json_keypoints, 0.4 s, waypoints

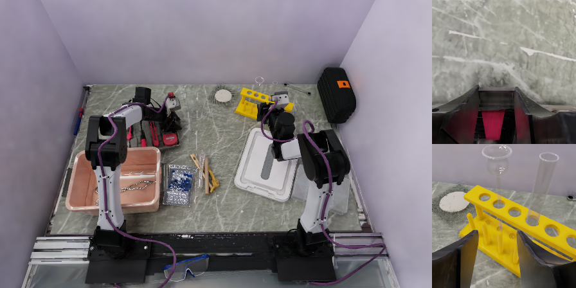R 519 -213 136, 98 18 -1, 18 -98 0, 44. L 499 137 39, 22 -85 -48, -97 -24 -2, 40. Camera -166 9 965, 52 -3 -86, -2 -100 2
{"right": {"points": [400.8, -234.2, 137.0, 513.2, -181.2, 135.6, 524.6, -244.6, 135.6]}, "left": {"points": [472.3, 238.8, 96.8, 469.8, 129.8, 38.4, 528.0, 144.2, 39.7]}}

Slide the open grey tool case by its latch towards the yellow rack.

{"right": {"points": [400.9, -234.1, 137.4, 513.2, -181.0, 135.8, 524.7, -244.6, 135.8]}, "left": {"points": [463.6, 223.4, 95.3, 465.3, 116.6, 39.8, 485.2, 118.7, 39.8]}}
